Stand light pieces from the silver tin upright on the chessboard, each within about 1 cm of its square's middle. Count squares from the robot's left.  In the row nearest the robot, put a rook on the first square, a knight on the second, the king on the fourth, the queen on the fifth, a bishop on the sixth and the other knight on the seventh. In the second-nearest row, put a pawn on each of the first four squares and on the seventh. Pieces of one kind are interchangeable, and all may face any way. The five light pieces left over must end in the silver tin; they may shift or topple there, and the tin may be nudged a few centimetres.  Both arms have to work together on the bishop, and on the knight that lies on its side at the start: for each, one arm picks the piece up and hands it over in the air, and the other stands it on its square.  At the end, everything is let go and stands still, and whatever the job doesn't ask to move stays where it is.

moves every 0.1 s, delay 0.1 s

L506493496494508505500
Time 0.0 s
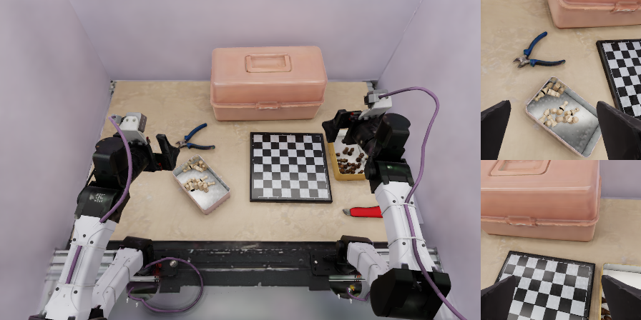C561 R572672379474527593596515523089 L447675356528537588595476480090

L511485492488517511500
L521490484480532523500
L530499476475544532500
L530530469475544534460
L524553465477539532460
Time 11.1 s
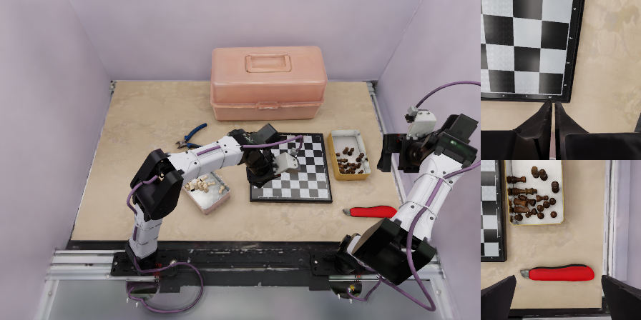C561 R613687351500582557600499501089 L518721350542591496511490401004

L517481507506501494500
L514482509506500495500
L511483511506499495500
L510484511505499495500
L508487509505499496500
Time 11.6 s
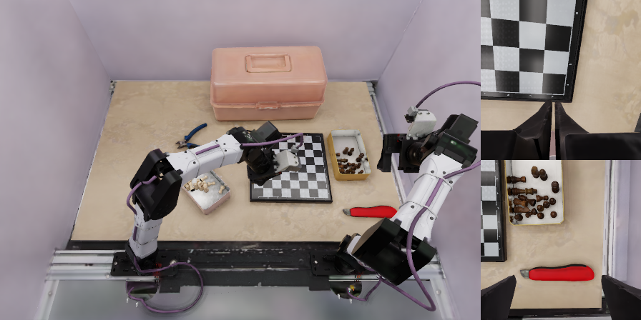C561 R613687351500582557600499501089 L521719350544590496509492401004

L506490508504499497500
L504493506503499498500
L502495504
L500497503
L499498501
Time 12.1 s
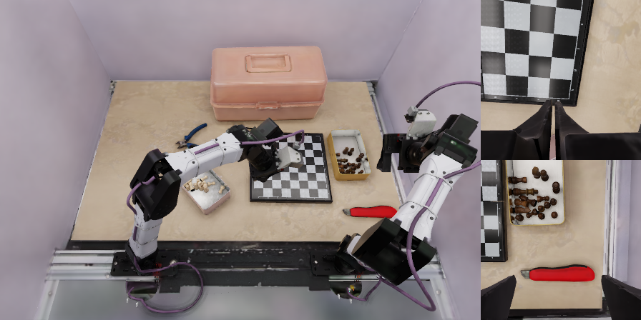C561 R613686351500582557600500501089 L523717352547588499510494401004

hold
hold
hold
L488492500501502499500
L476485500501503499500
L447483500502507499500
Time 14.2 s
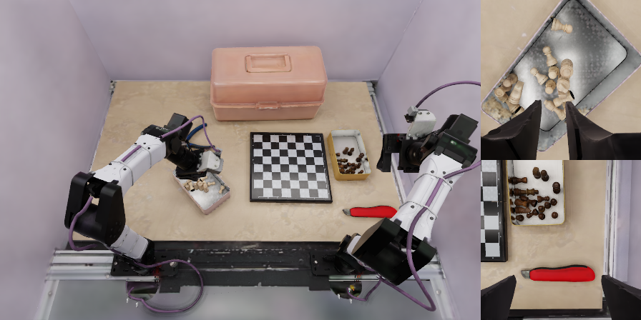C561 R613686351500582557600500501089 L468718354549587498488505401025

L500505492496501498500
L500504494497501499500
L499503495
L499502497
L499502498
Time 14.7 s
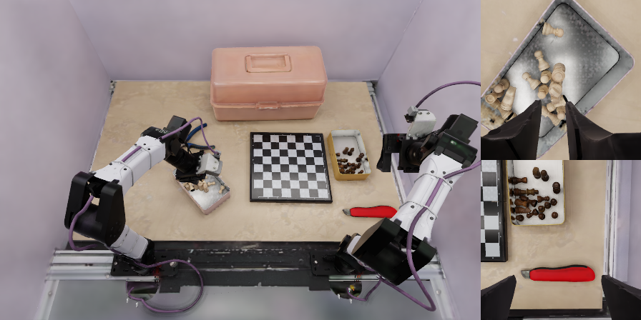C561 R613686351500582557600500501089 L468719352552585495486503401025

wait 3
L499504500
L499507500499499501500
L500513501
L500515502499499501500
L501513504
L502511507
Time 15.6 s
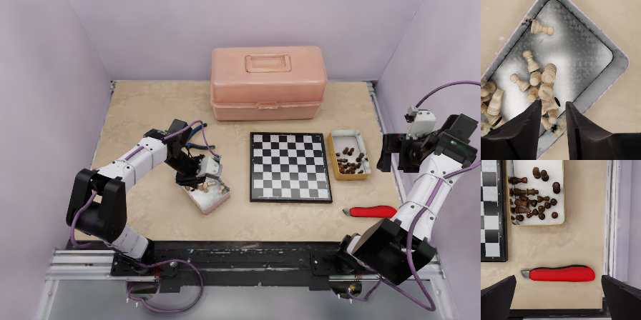C561 R613686351500582557600500501089 L467724350550586491486497401025

L503509507503499500500
L503509507503499500500
L504509507503499500500
L504506507503499500500
L503509505
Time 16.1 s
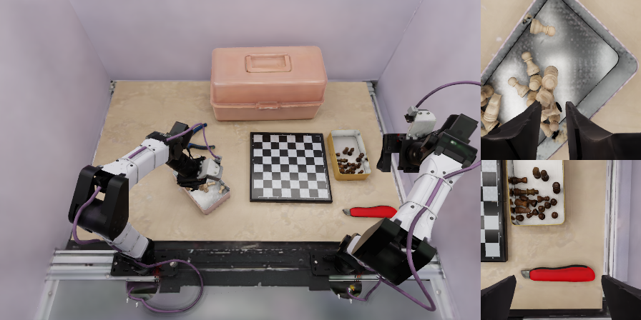C561 R613686351500582557600500501089 L468727351551586492486499401025

L502510504
L503506505
L503502506
L503500506502498500500
L502500506
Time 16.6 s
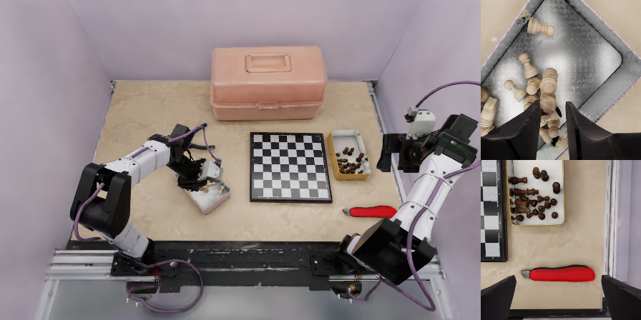C561 R613686351500582557600500501089 L468730350550586491486498401025

L502500505
L502499505
L502499504
L501499503
L501500502
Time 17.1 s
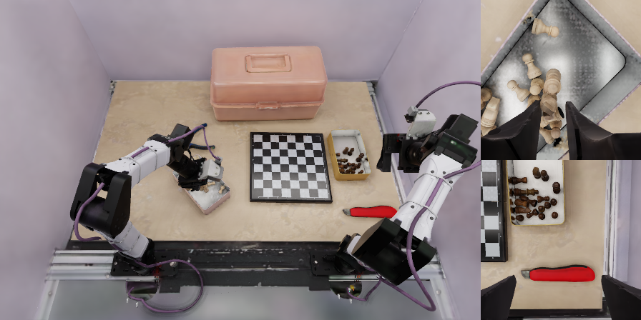C561 R613686351500582557600500501089 L468730351551586493488499401025

hold
hold
hold
hold
hold
L499500501501500501483
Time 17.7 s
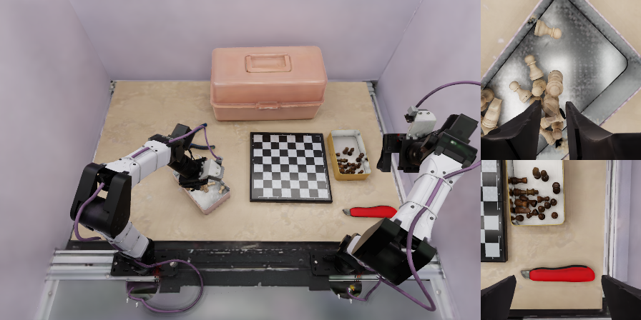C561 R613686351500582557600500501089 L468730352551586493488499401025

L499500501501500501483
L499499500501500500488
L499499500500500500494
L500499500500500500494
L500499500500500500494
L499496499
L499492499
L498482497
L497472496
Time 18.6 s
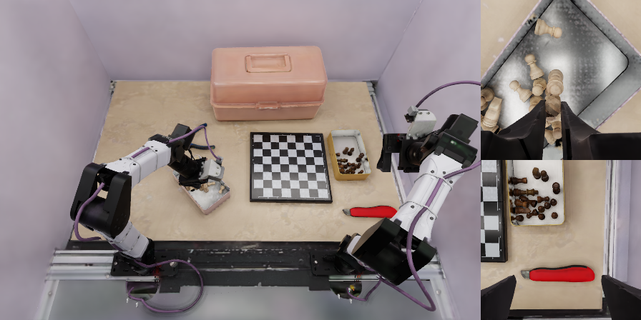C561 R613686351500582557600500501089 L468730352550586493488499401015

L497461495
L497453495
L497454494
L496459491
L503469491499499500490
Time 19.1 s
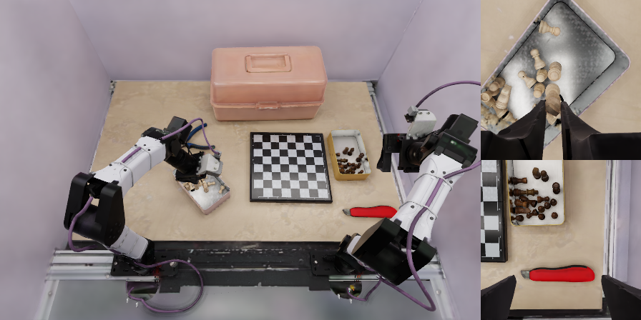C561 R613686351500582557600500501089 L468718351550586495488501401015

L511475492499498500490
L534479494499493500504
L553479496500488499500
L578479499500481499490
L594481504501475498490
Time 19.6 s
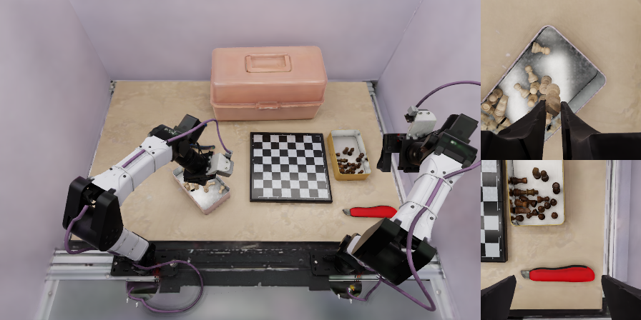C561 R613686351500582557600500501089 L481711345548587494491499400015

L607489510501469498490
L612495512501465498490
L609500514501464497490
L605502515502465496490
L588508516502468495504
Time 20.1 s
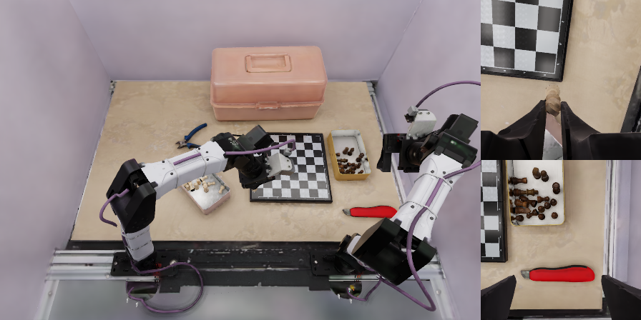C561 R613686351500582557600500501089 L522713344545589507518499402015

L574512515503472495500
L547519513502479496490
L530522513503485496490
L516516513503490496504
L512511512504494495500
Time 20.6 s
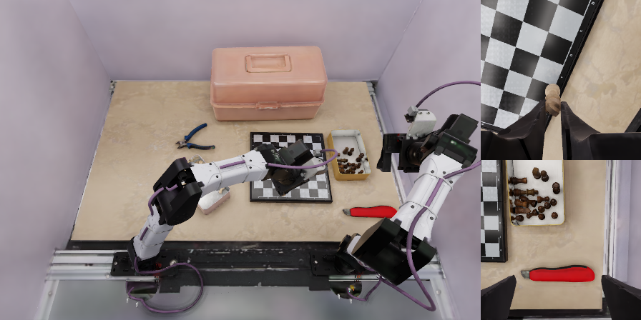C561 R613686351500582557600500501089 L540722346543589517538499407015

L508508510503496496490
L506508508502497497490
L506504508502497497504
L505503507502498497500
L504503507502498498490
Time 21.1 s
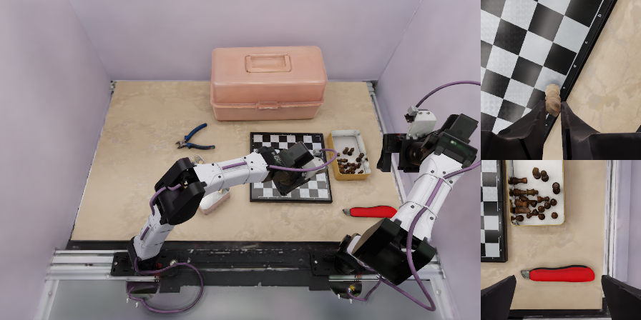C561 R613686351500582557600500501089 L541724347544588519540499408015

L503503506
L504501507502498498490
L503501506502499499504
L502502504
L501502502500500500490
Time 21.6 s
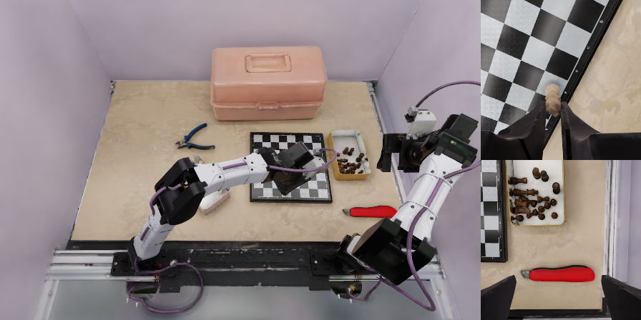C561 R613686351500582557600500501089 L542724348545587520541500409015

L500501500
L500499500500500500504
hold
L500498500500500500490
hold
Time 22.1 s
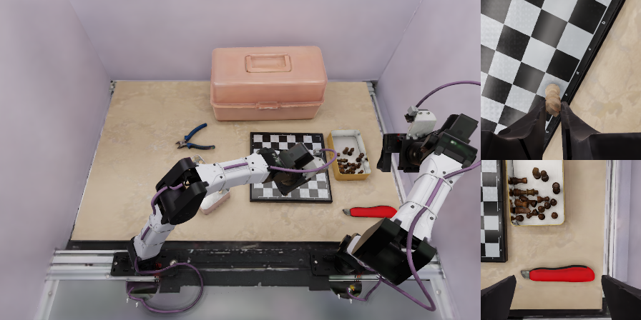C561 R613686351500582557600500501089 L542725348545587521541500409015

L500498500500500500504
L500498500500500500490
L500499500500500500495
L500500500500500500495
L500502500500500500495
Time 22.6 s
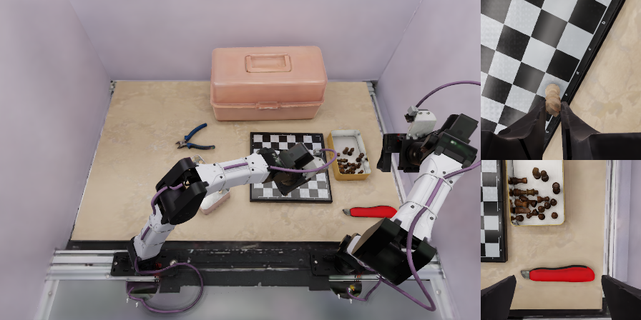C561 R613686351500582557600500501089 L542725348545587521541500409015

L500504500
L500506500
L500506500
L500506499
L499506499
L499506499
L499505499500500500520
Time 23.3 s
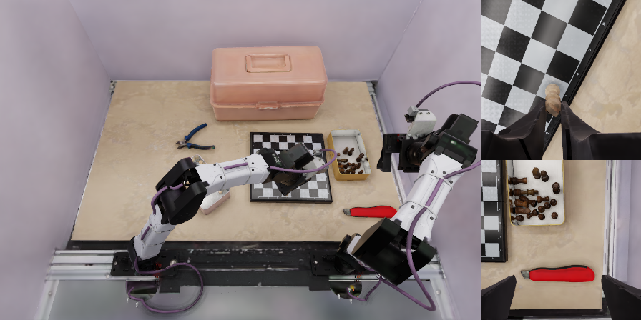C561 R613686351500582557600500501089 L543725348545587521541500409015

L499505499500500500520
L499504499500500500517
hold
hold
hold
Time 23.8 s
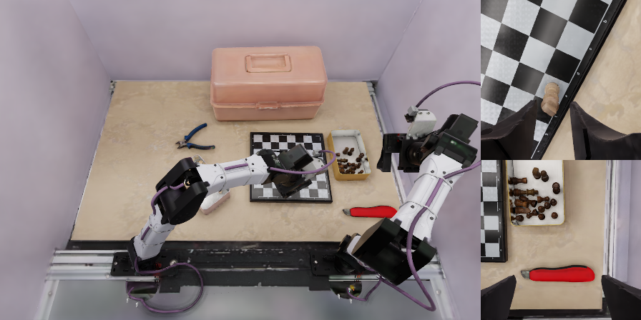C561 R613686351500582557600500501089 L542727348545587521541500409034

hold
L499497500
L500493500
L500485500
L500478500
L500470500
L502464501
L496462501
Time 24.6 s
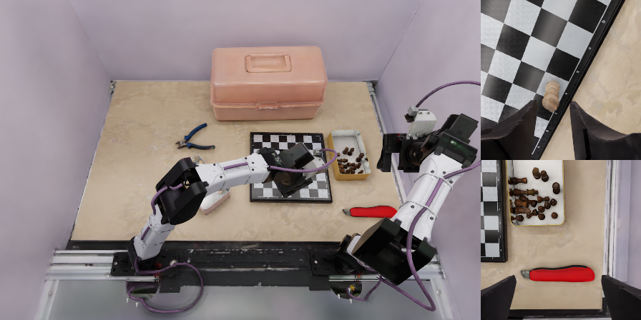C561 R613686351500582557600500501089 L543723348545587521541500409034

L489462501500499501500
L467465502499496502500
L450461504499494502500
L423463509499490502500
L405468511499487502500
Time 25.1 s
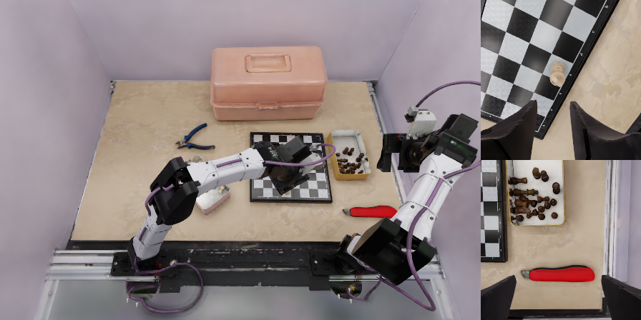C561 R613686351500582557600500501089 L532717348541589521545500411034

L391479512498486503500
L387487510498486504500
L390496509497488505490
L393501507497489505490
L408509504496493504492
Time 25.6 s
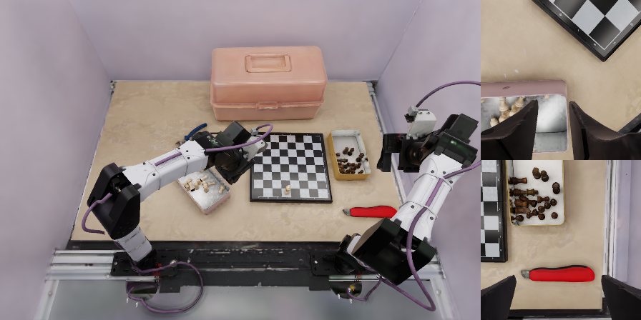C561 R613686351500582557600500501089 L492714354530591527564502423029

L419516500496495503500
L445519497496500502500
L465520496497502500500
L488511499500505498500
L499504501502505496500
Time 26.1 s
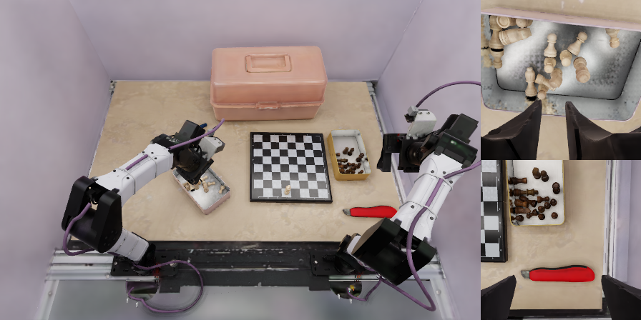C561 R613686351500582557600500501089 L463722354520595524573502432025

L504497502502505496500
L504495501502504496500
L503494500501503497500
L502495499500503497500
L502495498500503497500
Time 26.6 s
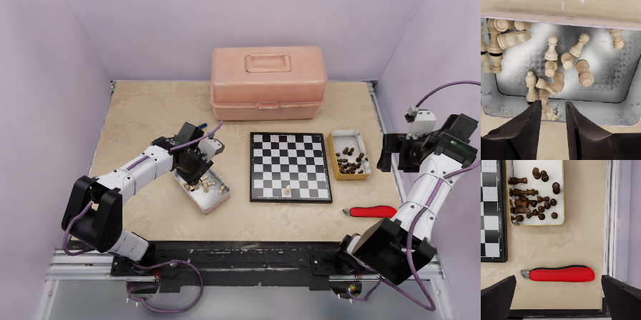C561 R613686351500582557600500501089 L463724355522594525572502430025

L502495498500502497500
L502495498500502498500
L501495498
L500497498
L500498499
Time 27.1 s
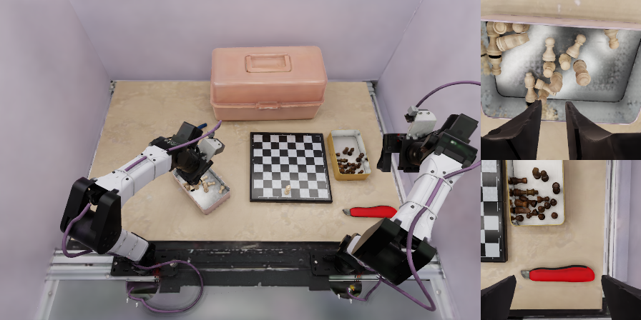C561 R613686351500582557600500501089 L464723355525594525570501429025

hold
hold
hold
hold
hold
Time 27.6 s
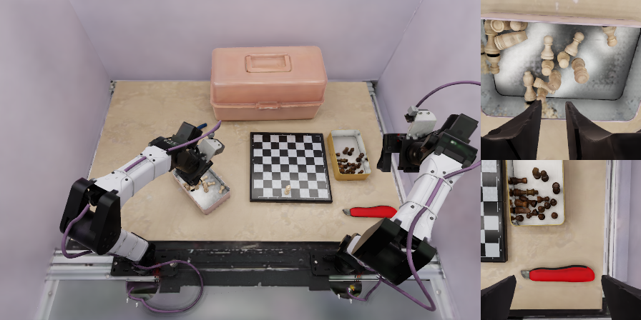C561 R613686351500582557600500501089 L464723354524594524570500428025

hold
L501499502
L501499502
L501499502
L501502503
L501506503
L501513503
L502519504
L501521503
L499525499
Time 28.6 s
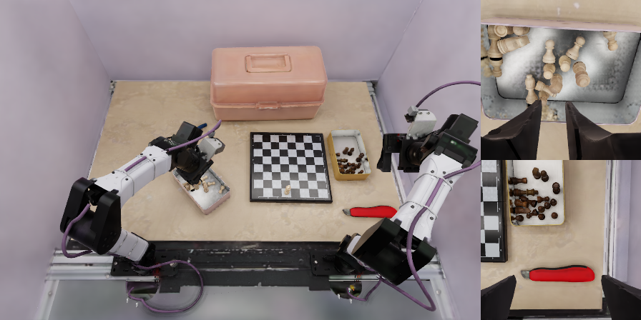C561 R613686351500582557600500501089 L465724355525593526570501428025

L498525498
L498523498
L498522498
L498521498
L498520497
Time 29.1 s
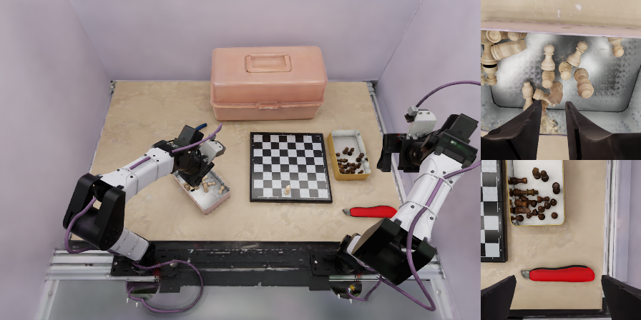C561 R613686351500582557600500501089 L465728355525593526570501428025

L498521497
L497519497
L497517497
L497514497
L497513496
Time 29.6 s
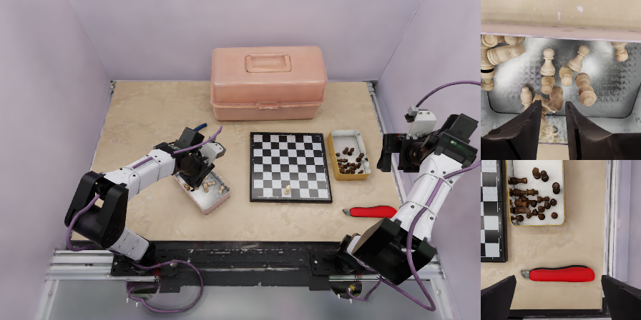C561 R613686351500582557600500501089 L465730356525593526570501429025

L497513495
L496513495
L497511495
L498507498
L500502500
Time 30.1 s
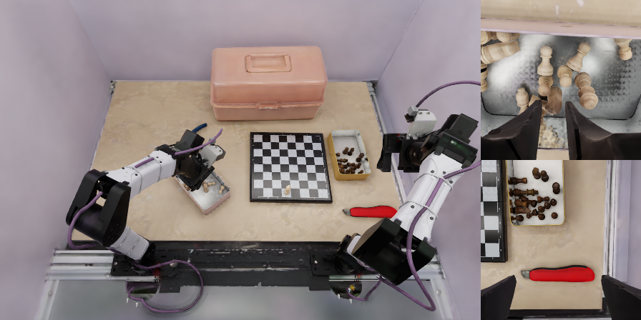C561 R613686351500582557600500501089 L464733354524594524570500429025

hold
hold
hold
hold
L499500499500499500483
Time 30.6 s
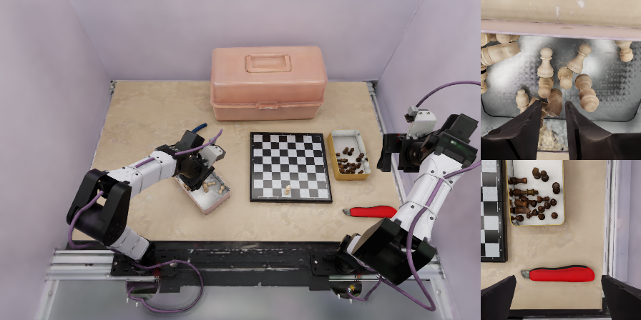C561 R613686351500582557600500501089 L464733355525594525570500429025

L499500500500499500483
L499500500500499500489
L499499500500499500493
L499499500500499500493
L499499500500499500493
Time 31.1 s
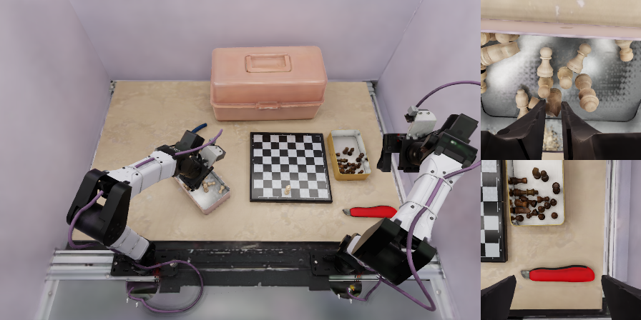C561 R613686351500582557600500501089 L464733355525594525570500429016

L501495500
L502491500
L506480500
L510468500
L515456500
L518447502
L518448499
L516452496
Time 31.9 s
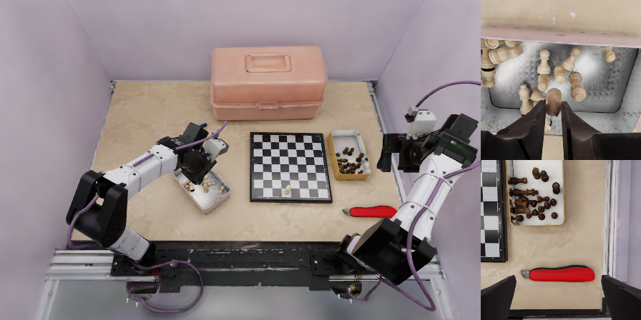C561 R613686351500582557600500501089 L469722356525594525570500429016

L530463492500502500490
L545470489499503500490
L572477487499506500490
L590486486498507501490
L601492486498506502490
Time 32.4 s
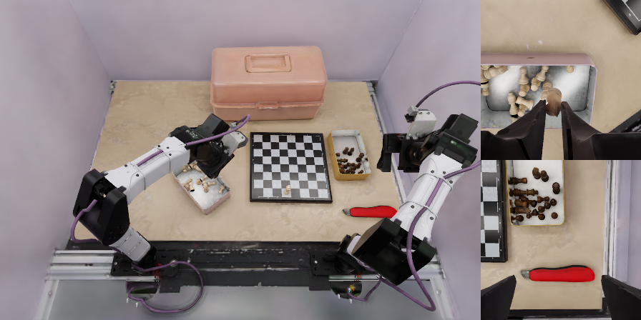C561 R613686351500582557600500501089 L490711354528593524564500423016

L603493485498506501490
L589495488499503501490
L573498490499502501490
L542507493
L521514495
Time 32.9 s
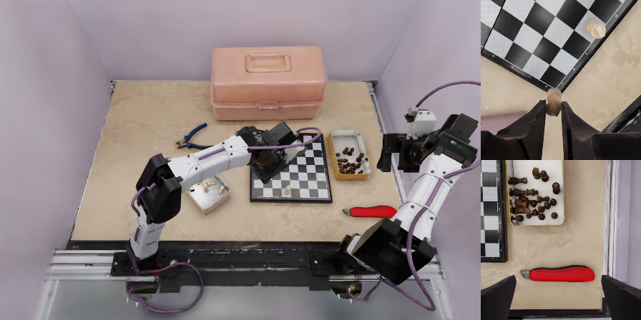C561 R613686351500582557600500501089 L527713350531593519555499417016

L504519498
L501520500
L502527499
L503529500
L506526502
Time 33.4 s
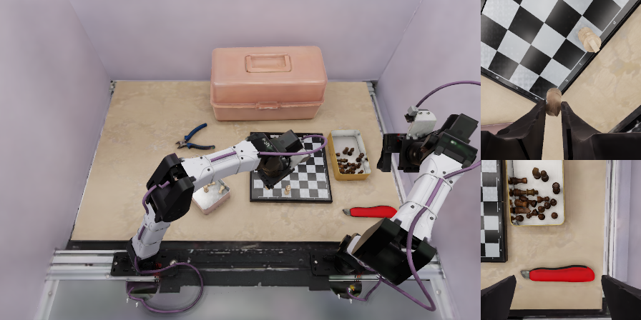C561 R613686351500582557600500501089 L525722348527595517557499418016

L508522503502500498490
L508516504502500498490
L507512503
L506507502
L505505502
